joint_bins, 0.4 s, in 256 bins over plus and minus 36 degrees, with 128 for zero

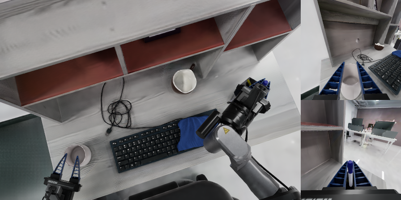R joints 8 -27 18 -112 61 83 -7, 319 -473 195, 49 -85 -20, -84 -52 15, 15. L joints 27 22 1 -86 -33 -54 45, 281 246 128, 87 -50 -4, -50 -87 0, 36. Camera 200 -18 1065, 21 -7 -98, -30 -95 0

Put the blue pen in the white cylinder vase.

133 125 123 106 122 131 119 0 128 128 128 128 128 128 128 91
